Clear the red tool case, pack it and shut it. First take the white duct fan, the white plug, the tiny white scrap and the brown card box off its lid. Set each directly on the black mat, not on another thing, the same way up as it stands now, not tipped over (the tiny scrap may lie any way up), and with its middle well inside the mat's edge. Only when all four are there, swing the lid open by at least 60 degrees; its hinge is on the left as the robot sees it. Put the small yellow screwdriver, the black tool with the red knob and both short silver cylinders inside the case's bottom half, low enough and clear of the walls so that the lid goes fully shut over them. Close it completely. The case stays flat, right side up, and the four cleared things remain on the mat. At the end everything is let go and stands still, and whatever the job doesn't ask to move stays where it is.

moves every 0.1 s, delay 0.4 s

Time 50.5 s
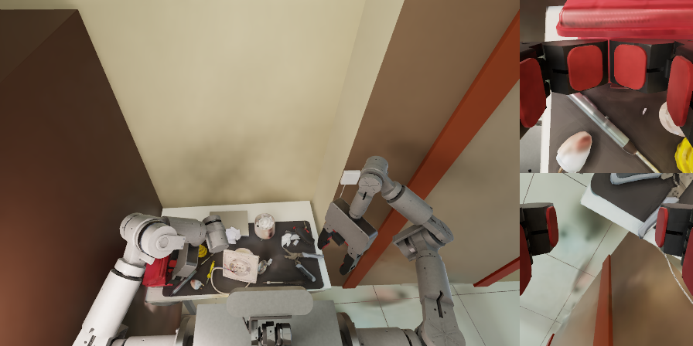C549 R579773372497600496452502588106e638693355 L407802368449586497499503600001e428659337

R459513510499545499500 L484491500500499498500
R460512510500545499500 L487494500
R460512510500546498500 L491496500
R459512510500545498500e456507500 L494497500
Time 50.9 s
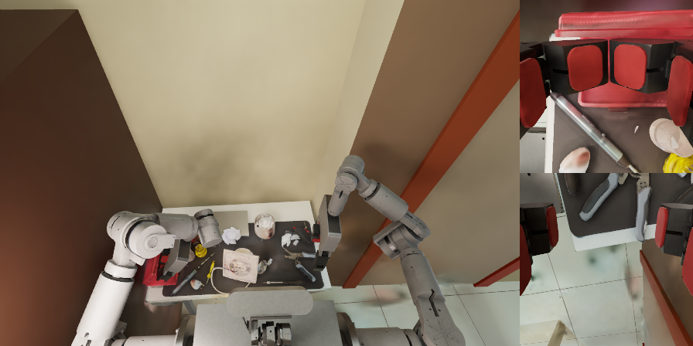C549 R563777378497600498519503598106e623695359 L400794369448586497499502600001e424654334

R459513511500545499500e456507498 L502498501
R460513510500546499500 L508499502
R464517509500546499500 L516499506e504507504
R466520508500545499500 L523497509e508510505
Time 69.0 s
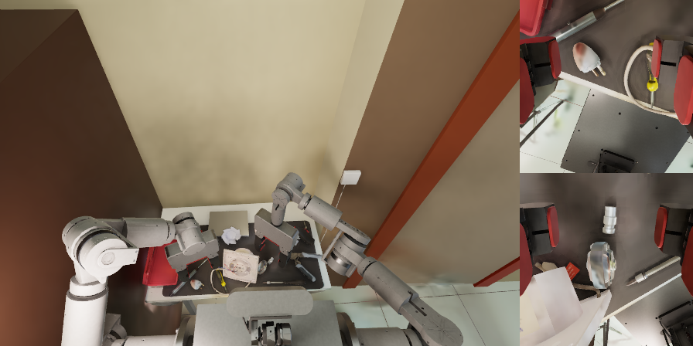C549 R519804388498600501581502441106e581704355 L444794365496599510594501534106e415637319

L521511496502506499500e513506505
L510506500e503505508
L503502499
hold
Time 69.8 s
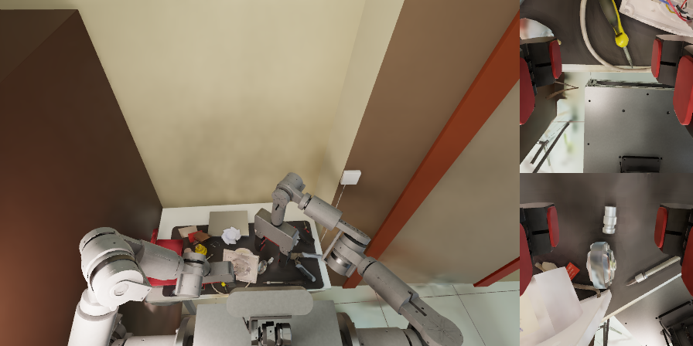C549 R519804388498600501581502441106e581704355 L461800354503598520600497505106e426634311

L490499513498522502500
L490499518497532503500
L493499522497538503500
L498501521497541504500
L503504520497543504500
L509510515497540504500
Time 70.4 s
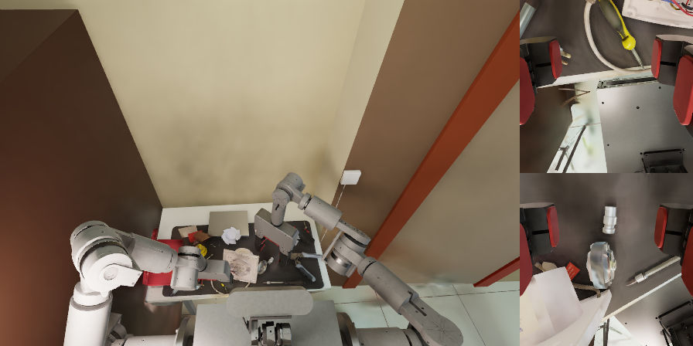C549 R519804388498600501581502441106e581704355 L458800358504598517598499482106e418637317

L512515512497535504500
L511517506498524503500
L508518503498515501500
L503514501499508500500
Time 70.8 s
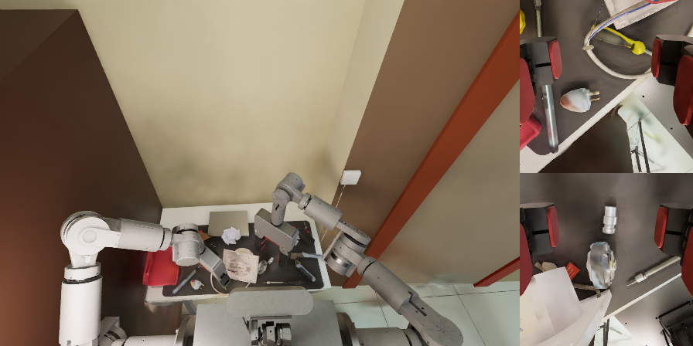C549 R519804388498600501581502441106e581704355 L458801367507599510570503428106e403648331

L501509500e510498499
L500504499e510494496
hold
hold
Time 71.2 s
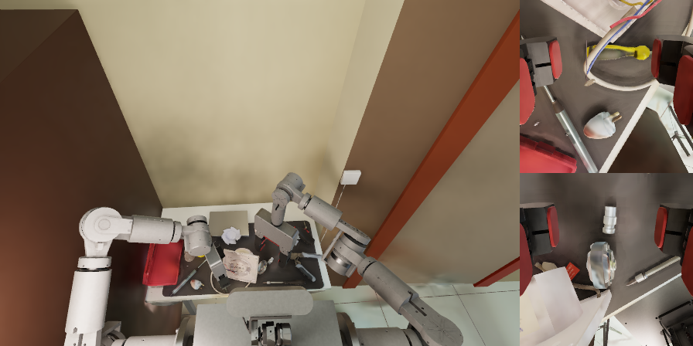C549 R519804388498600501581502441106e581704355 L462807370506600505543502410106e404658338

hold
hold
L501504500
L502508499
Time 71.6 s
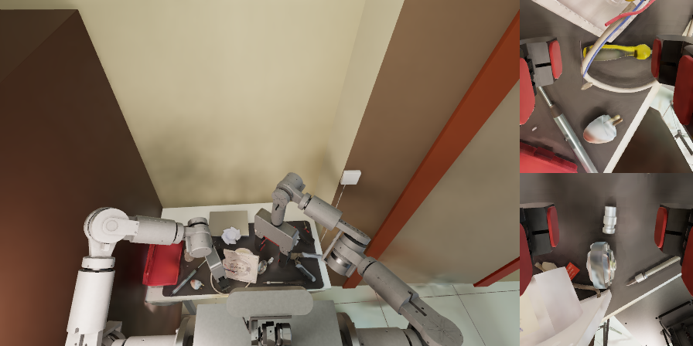C549 R519804388498600501581502441106e581704355 L462809369506600505542502409106e407657339

L501507500
L500506500
L499504501e508498499
L499502502500499501500e508497498
L498500504502499501500
L497499507
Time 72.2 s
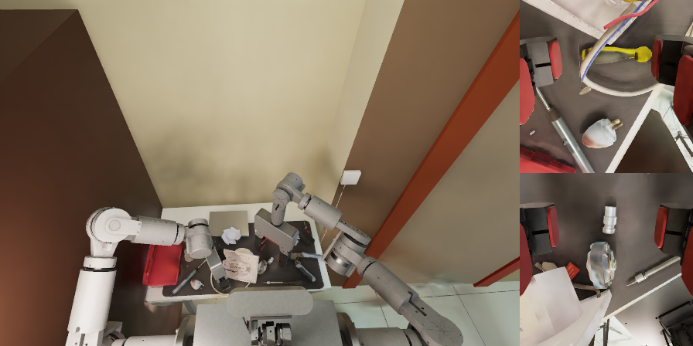C549 R519804388498600501581502441106e581704355 L462811369506600505542502409106e408658339

L496499509503500500500
L496499508503500500500
L496498509503500500500
L495498509503500500500
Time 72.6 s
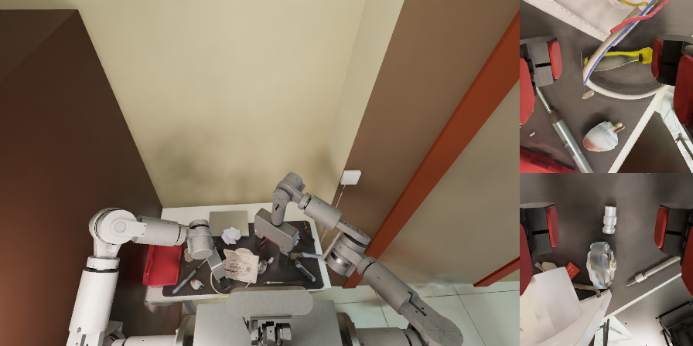C549 R519804388498600501581502441106e581704355 L462812371505600506543503410106e410657338

L495498509503500500500
L497499508503500500500
L497499506
L497499505
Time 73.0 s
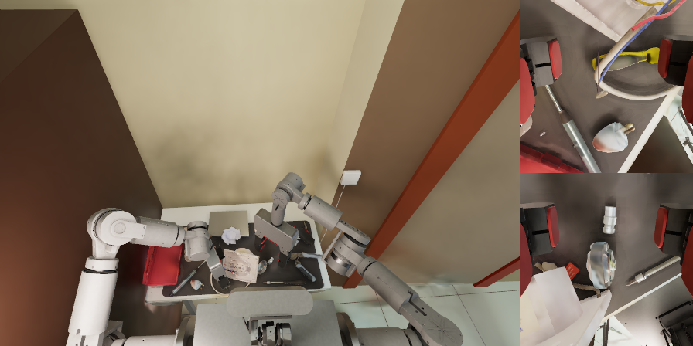C549 R519804388498600501581502441106e581704355 L460812374505599510543507410106e410656338

L498500503
hold
hold
hold
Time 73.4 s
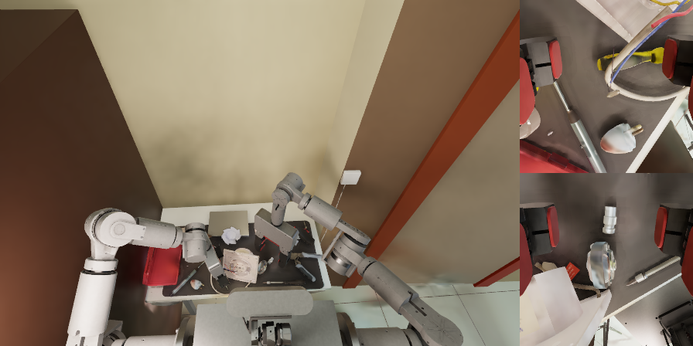C549 R519804388498600501581502441106e581704355 L459811376506599513543509410106e409654337

hold
L499500503503501500500
L499500506504502501500
L498500507504502501500
L497499507504503501500
L497499508504504502500
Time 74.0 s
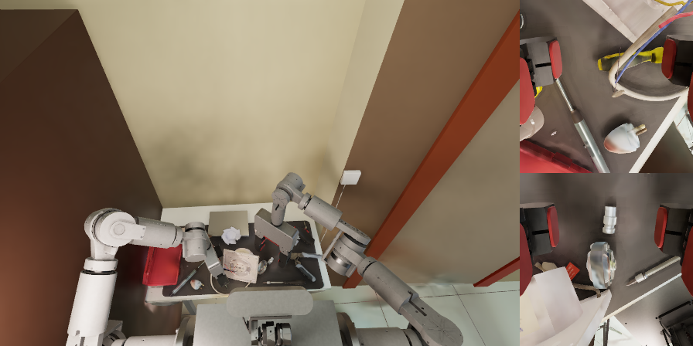C549 R519804388498600501581502441106e581704355 L459811377505599514543510410106e410654336

L497499508504504502500
L500500500500500500500
L500500500500500500500
L502501499
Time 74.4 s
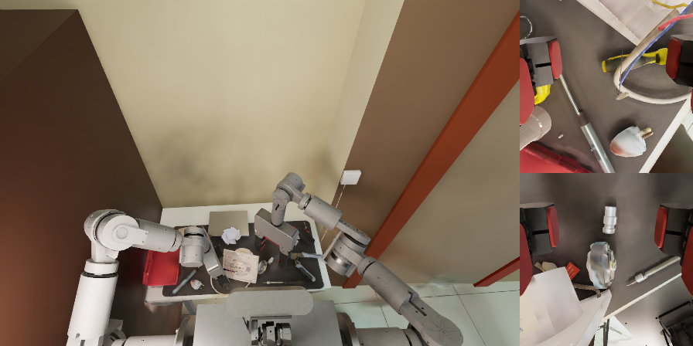C549 R519804388498600501581502441106e581704355 L459810378506598518540514410106e411652335

L502501497
hold
hold
hold
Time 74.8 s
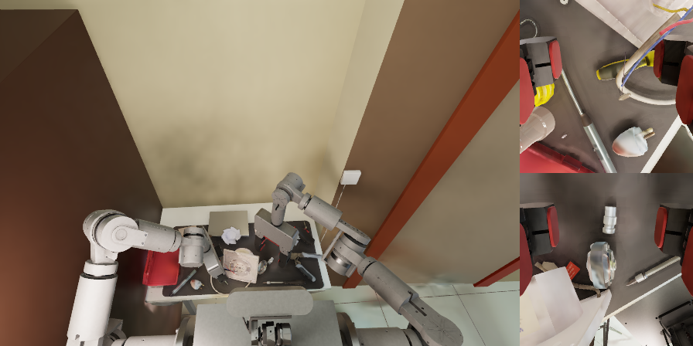C549 R519804388498600501581502441106e581704355 L460809379506598519541515410106e412651334

L503497496500498501500
L506494490501496502500
L510496484500492503500
L512500480499488504500e524505499
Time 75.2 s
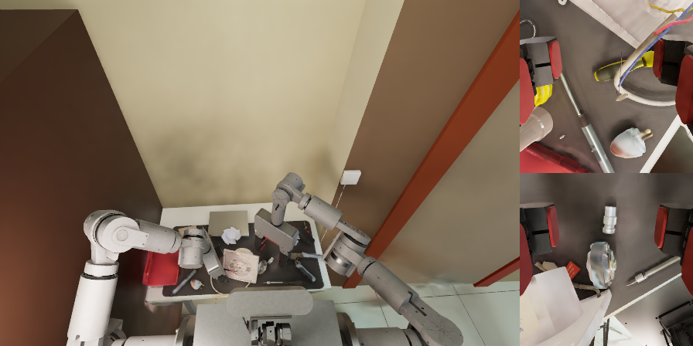C549 R519804388498600501581502441106e581704355 L460809378506598520541515410106e413650333

L510504483499490504500e516511505
L506508488499494503500
L502508495
L500506499
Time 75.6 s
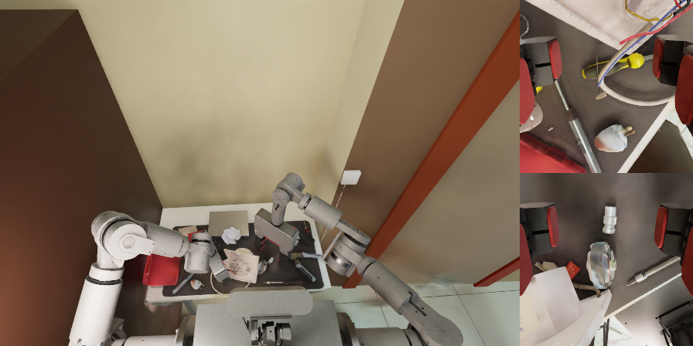C549 R519804388498600501581502441106e581704355 L463808374501598520548517414106e419649331

L497504501500498500500e490510510
L495502502500496500500e487510511
L492501504500495500500
L490500504500495500500
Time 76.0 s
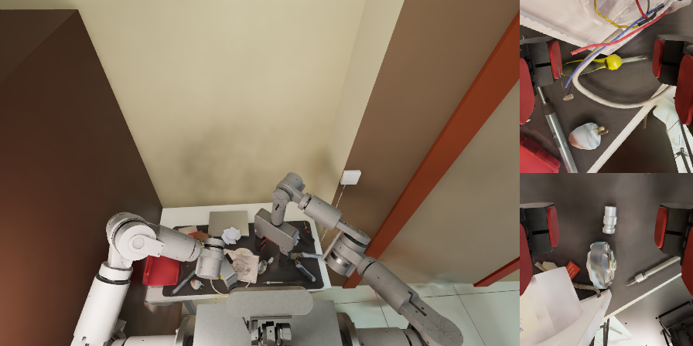C549 R519804388498600501581502441106e581704355 L466810370496598519554518418106e424652333

L491500504500496500500
L491500503500496500500
L495500501e494504504
Le495505504
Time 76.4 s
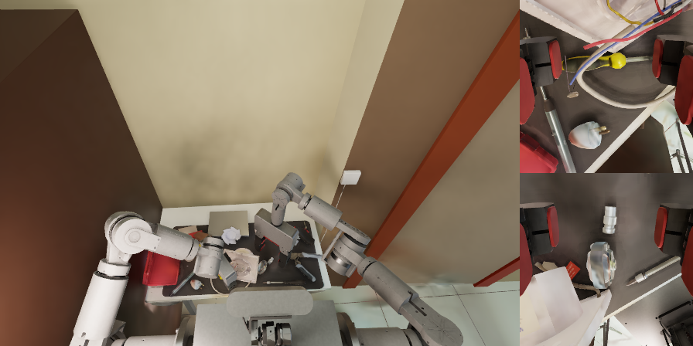C549 R519804388498600501581502441106e581704355 L464811371496598519559518421106e421655336

hold
hold
hold
L497500503500498500500
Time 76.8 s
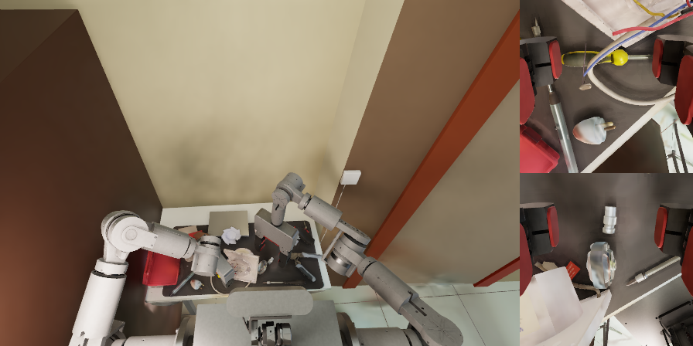C549 R519804388498600501581502441106e581704355 L461811372495598519563518424106e419655336

L494500506500497500500
L492500506501497501500
L492499505501497501500
L493499504
L494500504501500501500
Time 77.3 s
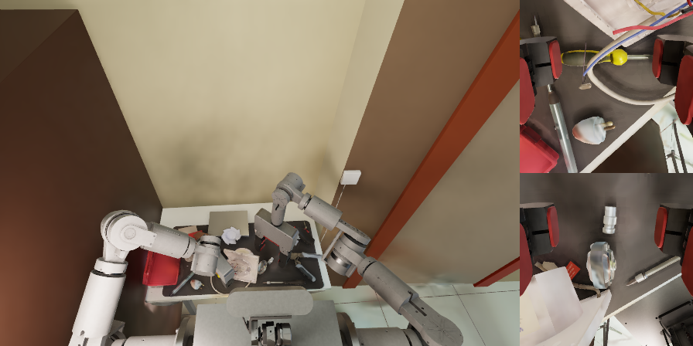C549 R519804388498600501581502441106e581704355 L460811372495598518563518425106e418656337

L497499503
L499498502e494504503
L501490498500500499500e490497499
L502481496501500498500
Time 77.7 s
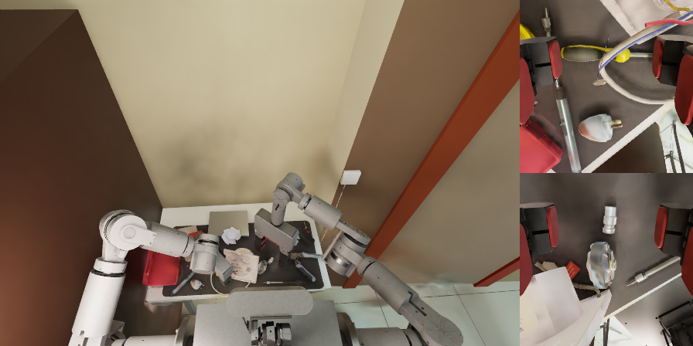C549 R519804388498600501581502441106e581704355 L457811374493598519566519427106e417656337

L495465494501496497500
L489453492500492497500
L479451496498483497500
L472455498495475496500
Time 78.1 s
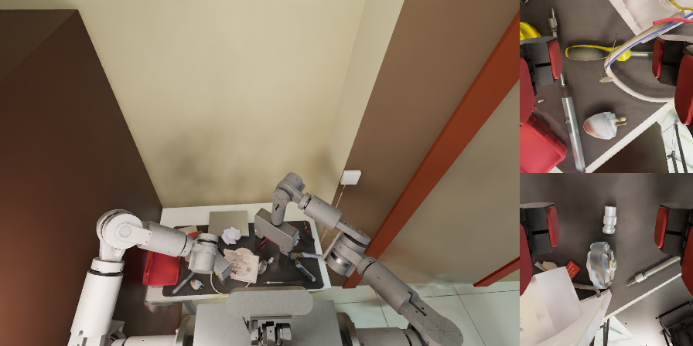C549 R519804388498600501581502441106e581704355 L456808374493598520566520427106e414654336

L470469504493464496500
L472482509493456495500
L482498513491452494500
L490508516490451494500
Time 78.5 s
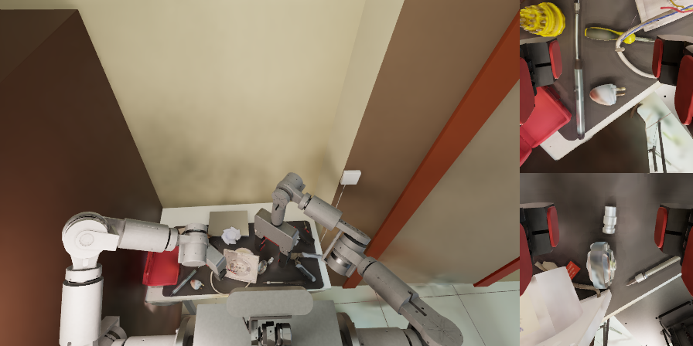C549 R519804388498600501581502441106e581704355 L450790371494598517578515440106e405646329

L504521515490453494500e512524523
L513530511491455495500
L520533506493463496500
L521534502495470497500
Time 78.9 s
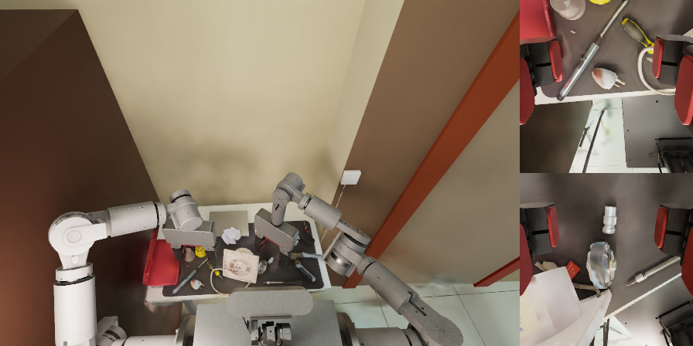C549 R519804388498600501581502441106e581704355 L440784377496600503600504500106e398648330

L515528499497484498500
L508521498499496499500
L503513499e509502502
L501508500e508499500
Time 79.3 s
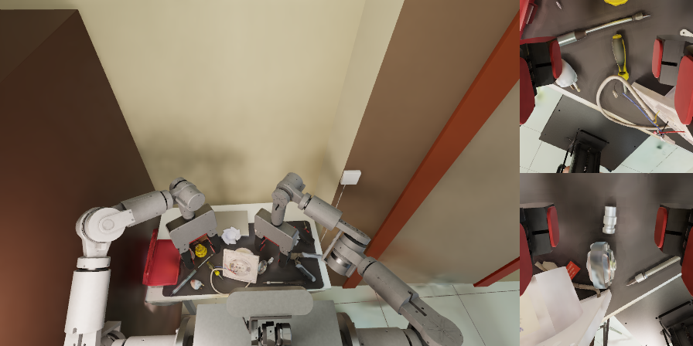C549 R519804388498600501581502441106e581704355 L445796382505600493582500557106e403657338

L501503499
hold
hold
hold
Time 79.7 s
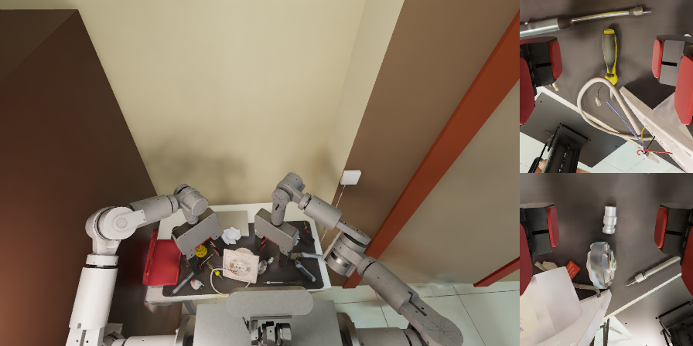C549 R519804388498600501581502441106e581704355 L448804381507599491577500564106e405661341

L503504499501499501495
L505509499502498502495
L505512499502499502493
L504512499502499502495
L502514500501499501493
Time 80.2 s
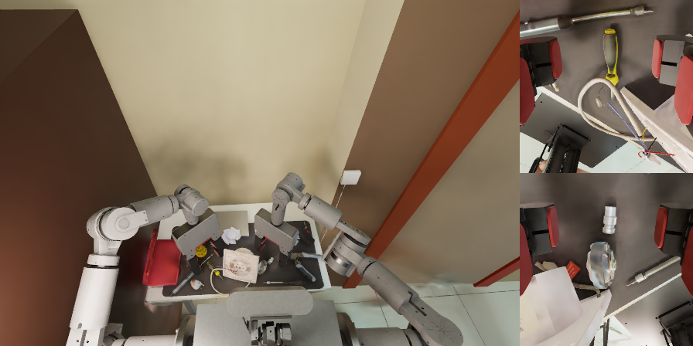C549 R519804388498600501581502441106e581704355 L448805381507599492577500564101e407661341

L501516500501500500493
L500514499501500500493
L500510500500500500493
L500507501500500500493
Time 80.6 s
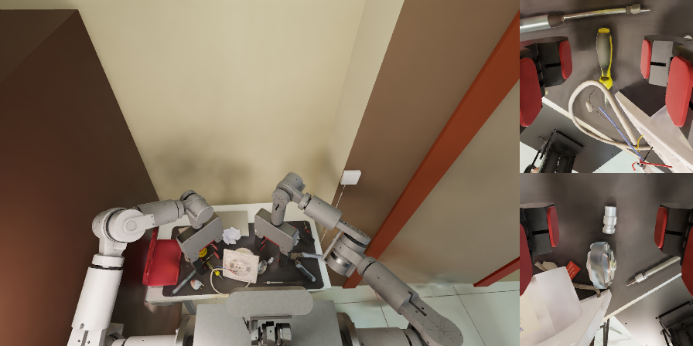C549 R519804388498600501581502441106e581704355 L451809381505600495576500566086e410661341

L500506500500500500493
L500504499500500500493
L500503500500500500493
L500502501500500500493
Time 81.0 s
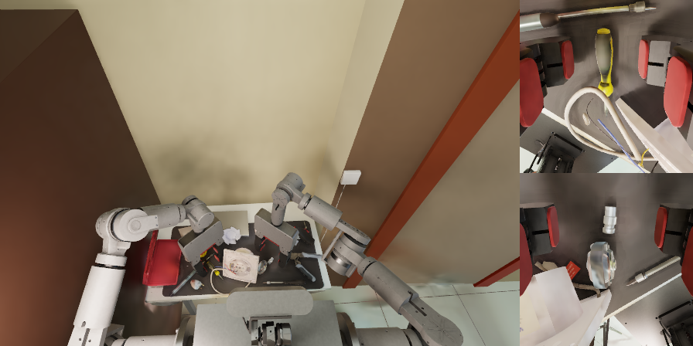C549 R519804388498600501581502441106e581704355 L451814381505600495575500566052e411663342

L499502499500500500493
L500503500500500500494
L500504500500500500493
L500505499500500500495
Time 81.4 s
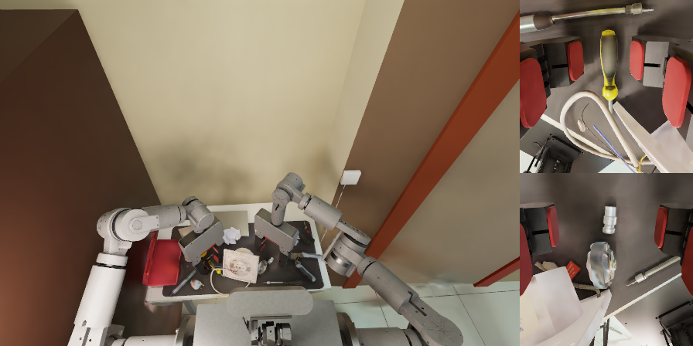C549 R519804388498600501581502441106e581704355 L451815381505600495575499566036e411664343

L500505501500500500495
L500505500500500500496
L500503499
hold
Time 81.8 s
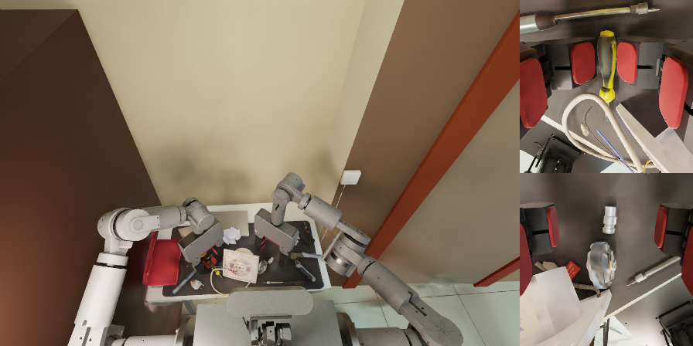C549 R519804388498600501581502441106e581704355 L451817381505600495575499566010e411665343

L500501500500500501507
L500496501
L499490501
L496488504
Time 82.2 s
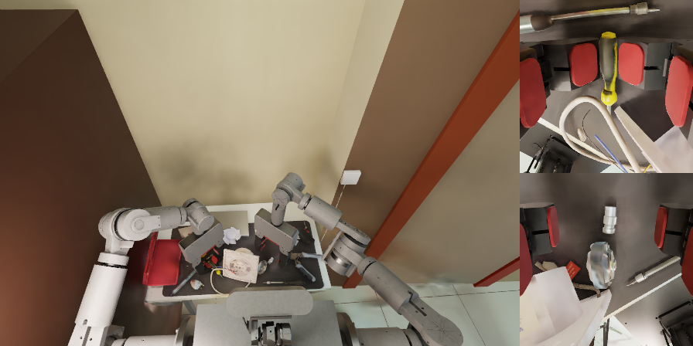C549 R519804388498600501581502441106e581704355 L451818381505600495575499566003e411666343

L495488507
L493489508
L491491510
L495495506
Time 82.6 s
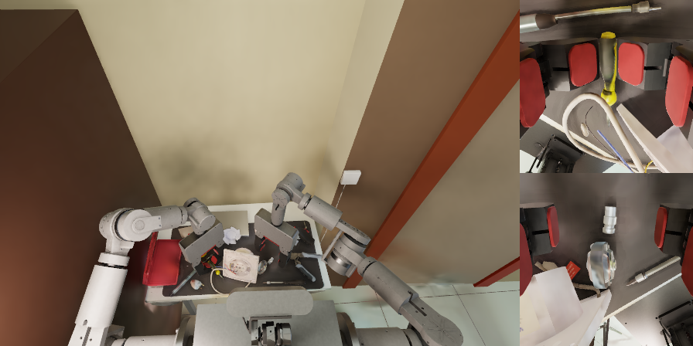C549 R519804388498600501581502441106e581704355 L451816381504600495575500566003e411665343

L498498502
hold
hold
hold
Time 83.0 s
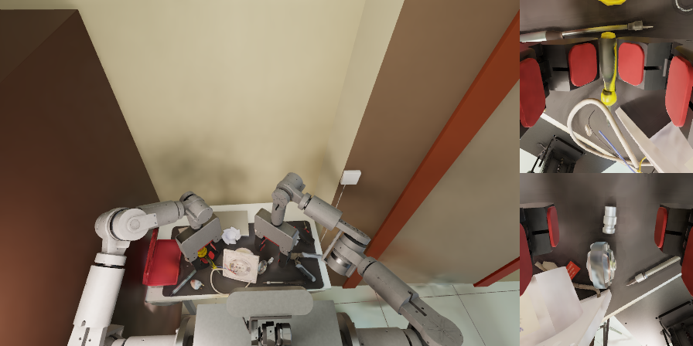C549 R519804388498600501581502441106e581704355 L447812384504600495575500566003e410664343

R500503499500502500495
R500507498500504500495
R499510498500504500493
R499513498500503500493
R500515499500502500493
R501516499500502500493
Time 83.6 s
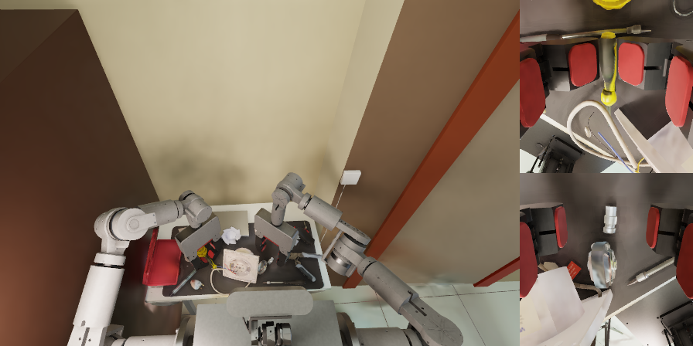C549 R519804388498600501580502440098e581705355 L447812385504600495575500566003e409664343

R500514500500501500493
R500512500500500500493
R500509500500500500493
R500507499500500500493
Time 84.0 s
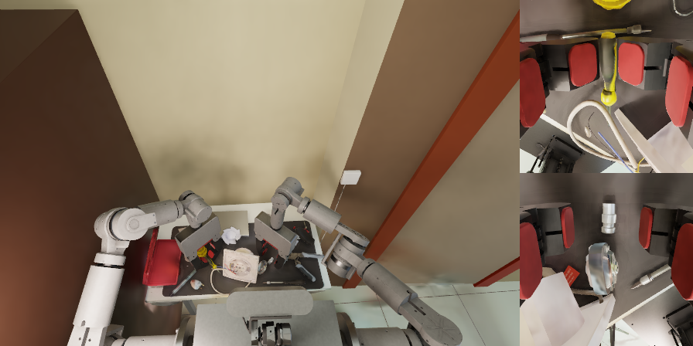C549 R519810387498600501577502436081e581708355 L447812385504600495575500566003e409664343

R500504500500500500493
R500503500500500500493
R500503500500500500493
R500503500500500500493
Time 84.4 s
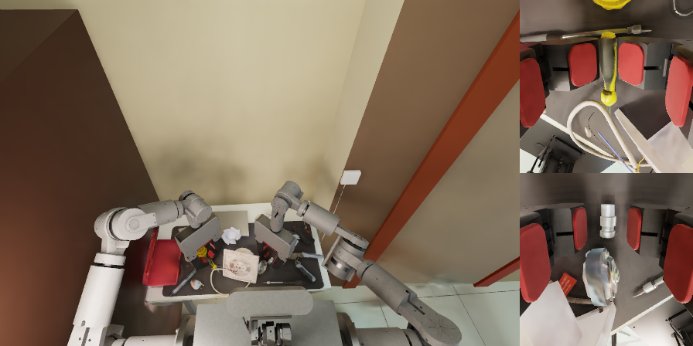C549 R519814387498600501577502436058e581711355 L447812385504600495575500566003e409664343

R500503501500500500496
R500504501500500500493
R500504501500500500496e499507498
R500505500
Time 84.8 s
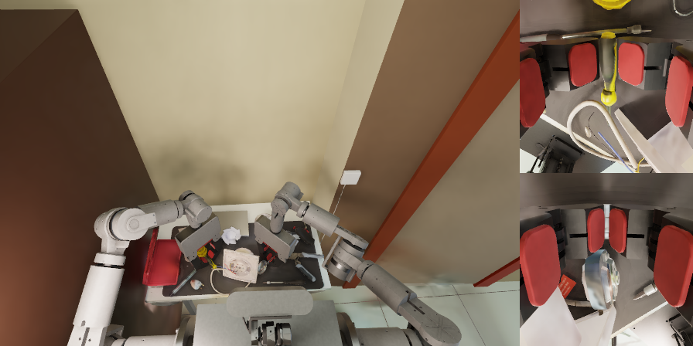C549 R519815387498600501577502436027e581712355 L447812385504600495575500566003e409664343

R499502501
R501504499500500500507
R500503500
R500501500500500500507
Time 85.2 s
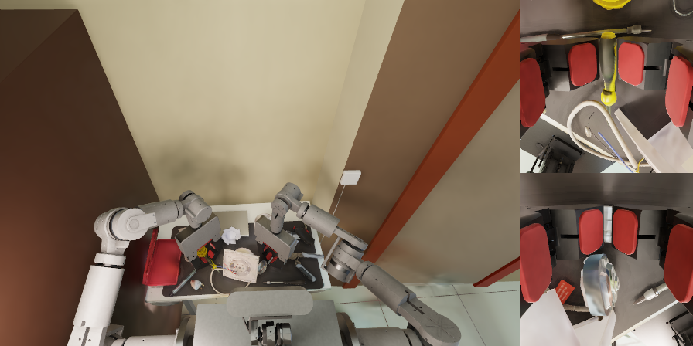C549 R519817387498600501577502436003e581713354 L447812385504600495575500566003e409664343

R501488503
R500500500
R500500500
R500498499
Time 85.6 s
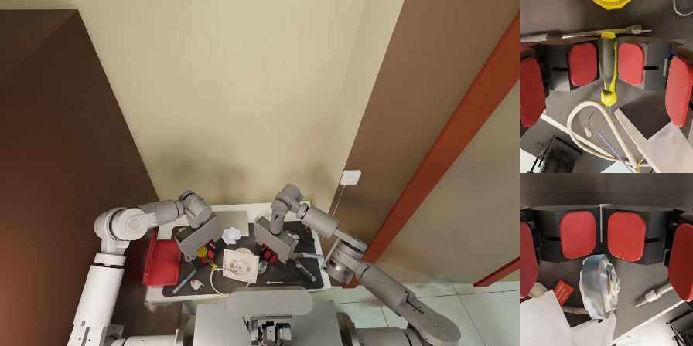C549 R519818387498600501577502436001e581714354 L447812385504600495575500566003e409664343

R500497501
hold
hold
hold
